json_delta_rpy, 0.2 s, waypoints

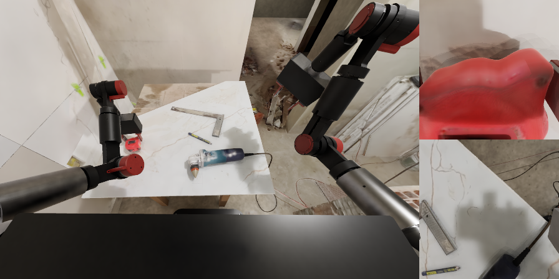R 557 -295 273, 33 3 -94, -72 -64 -27, 70. L 525 386 38, 0 0 -100, 15 -99 0, 66. Base. Head 0 56. Camera 110 -2 643, 57 0 -82, 1 -100 1

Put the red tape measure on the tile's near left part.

{"right": {"position": {"x": 0.0, "y": 0.0, "z": 0.4}, "rotation": {"roll": 0.2, "pitch": 0.1, "yaw": 0.1}}, "left": {"position": {"x": -8.2, "y": 5.8, "z": 9.9}, "rotation": {"roll": 0.6, "pitch": -0.1, "yaw": -0.6}, "grip": 0.37}, "base": {"forward": -0.4, "left": 0.0, "turn_left": 0.0}}
